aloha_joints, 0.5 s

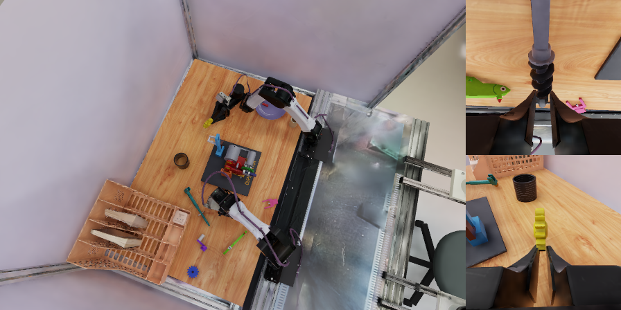R joints -8 138 70 74 -71 5, 511 -219 59, 46 89 2, 89 -46 0, 12. L joints -25 98 66 -57 0 -29, 233 174 54, -1 -1 -100, 7 -100 0, 16. Camera 214 303 1349, 10 -28 -95, -94 -34 0
[-0.442, 1.719, 1.153, -0.996, 0.005, -0.511, 0.19, -0.148, 2.416, 1.227, 1.290, -1.244, 0.088, 0.14]

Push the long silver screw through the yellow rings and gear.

[-0.428, 1.725, 1.157, -0.994, 0.004, -0.286, 0.00, -0.148, 2.416, 1.227, 1.290, -1.244, 0.088, 0.00]
